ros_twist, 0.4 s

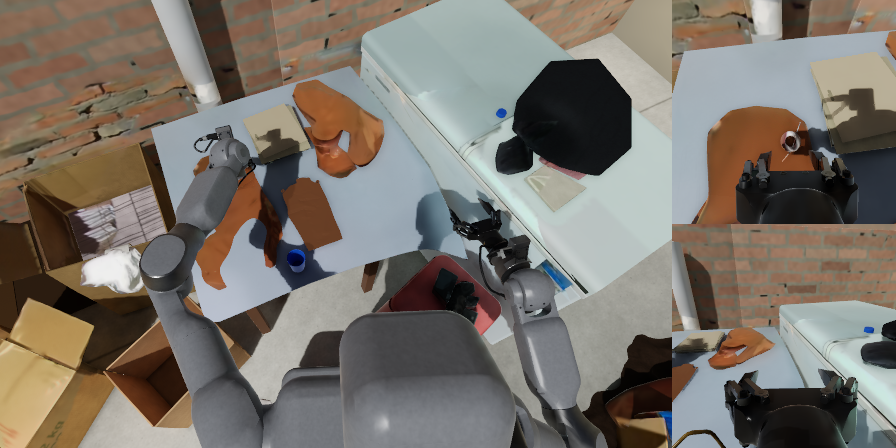R 540 -328 201, 92 25 -29, 26 -96 1, 88. L 792 333 55, 51 13 -85, 26 -97 1, 55. Camera 8 52 1175, 45 -3 -89, -4 -100 1

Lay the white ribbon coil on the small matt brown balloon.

right_twist: {linear: {x: 0.000, y: 0.000, z: 0.000}, angular: {x: 0.00, y: 0.00, z: 0.00}}
right_gripper: {position: 0.088}
left_twist: {linear: {x: 0.011, y: 0.003, z: -0.008}, angular: {x: 0.00, y: 0.00, z: 0.00}}
left_gripper: {position: 0.055}
